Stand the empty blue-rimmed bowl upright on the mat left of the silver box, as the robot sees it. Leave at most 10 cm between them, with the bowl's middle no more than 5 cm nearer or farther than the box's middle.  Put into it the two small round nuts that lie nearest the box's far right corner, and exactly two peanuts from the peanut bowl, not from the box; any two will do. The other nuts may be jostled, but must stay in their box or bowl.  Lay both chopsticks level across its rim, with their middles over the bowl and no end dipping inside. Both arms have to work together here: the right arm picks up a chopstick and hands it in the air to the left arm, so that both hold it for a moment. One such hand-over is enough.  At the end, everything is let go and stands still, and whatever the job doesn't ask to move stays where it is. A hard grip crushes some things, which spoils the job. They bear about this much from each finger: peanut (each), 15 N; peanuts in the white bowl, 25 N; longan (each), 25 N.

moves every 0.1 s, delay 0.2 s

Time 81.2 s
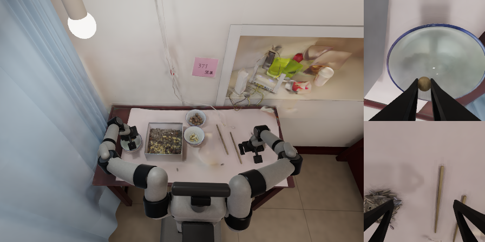C557 R599809391501600500402501482089e605706332 L419810418503599514406508467018e422720341

L502521500
L500511500
L498504502500500500510
L497501502501500501510
L499500500500500500507
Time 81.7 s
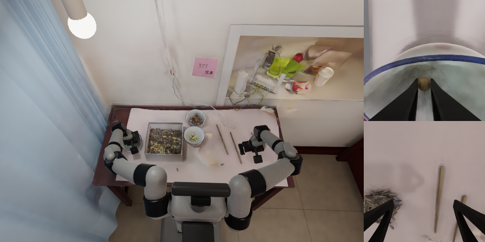C557 R599809391501600500402501482089e605706332 L419822418503599514406508467019e426728343

L499501498
L497501499
hold
L499480500
L499460500
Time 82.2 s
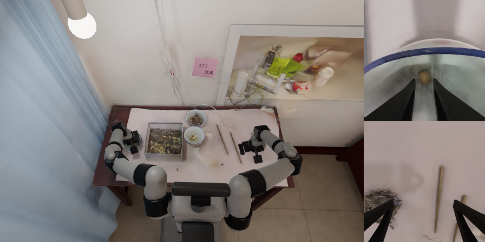C557 R599809391501600500402501482089e605706332 L419822418503599515406508467027e426727344

L494448501498500504500
L490446504497499506500
L495452501496500505500
L498455499495500504500
L496472500497500503500
